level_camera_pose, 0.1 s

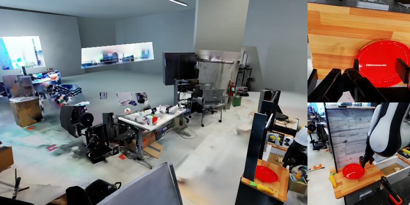R 1002 858 1021, -21 97 12, -55 -1 -84, 60. Camera 992, 0 33 94, 100 0 0
R750714505479597512445499416060

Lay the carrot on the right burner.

R729718493480597513446500416060
